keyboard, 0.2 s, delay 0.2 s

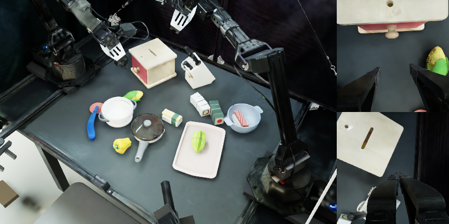R 31 668 1030, -33 82 46, 46 -29 84, 0. L -177 799 967, 33 92 22, 56 0 -83, 40. Camera 915, 0 75 67, 100 -1 0

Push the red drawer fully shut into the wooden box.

R> a12 f21 w5 k3 e2 j3
